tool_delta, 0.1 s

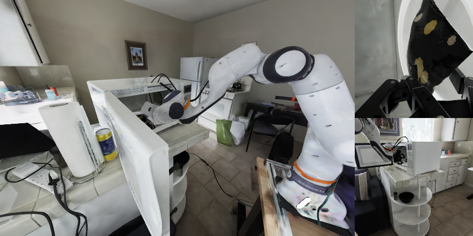R -205 322 653, -61 45 65, 30 89 -34, 48. Camera 412, 1 43 90, 100 -2 0

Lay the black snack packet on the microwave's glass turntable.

R504512460502500499501
